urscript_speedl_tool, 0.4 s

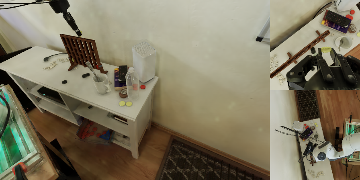R -307 274 721, 27 96 9, 45 -4 -89, 30. Camera 570, -3 70 72, 100 4 0

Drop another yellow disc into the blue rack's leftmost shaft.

speedl(in_tool([-0.050, -0.128, -0.029, 0.16, 0.24, -0.40]), a=5)
rq_move(255)
